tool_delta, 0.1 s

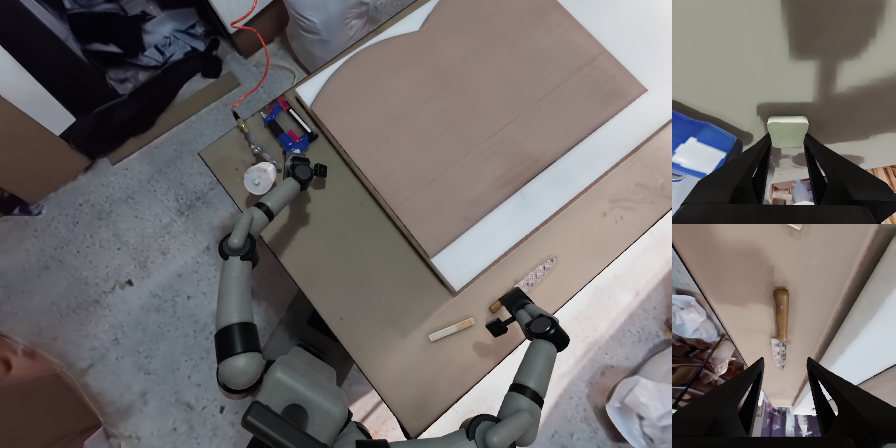R 542 1011 -51, 29 94 17, -62 5 79, 51. L -162 1114 388, -28 96 3, -5 2 -100, 39. Camera 1128, 0 98 18, 100 0 0

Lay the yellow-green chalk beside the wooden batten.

R500500500500500500501 L500502495499500500461
